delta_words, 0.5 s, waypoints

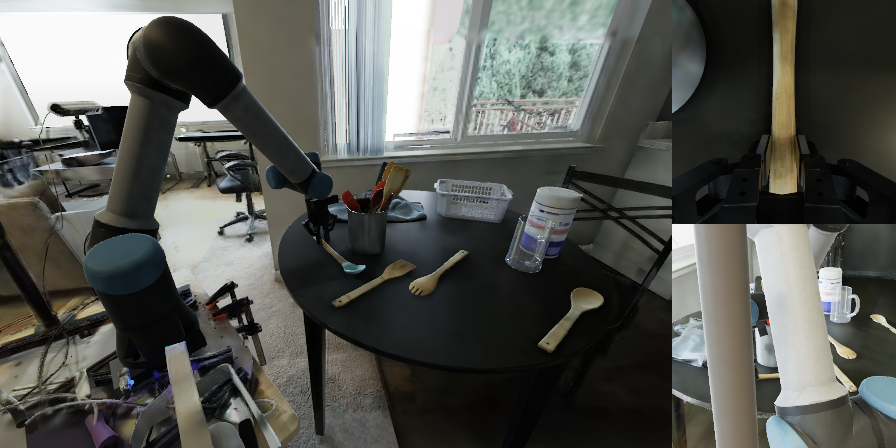R -58 481 839, 13 97 -22, -86 0 -51, 19. Camera 509, -1 45 89, 100 3 0

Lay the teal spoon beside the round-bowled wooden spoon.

R right 23 up 67 near 112 ccw 6 close 19
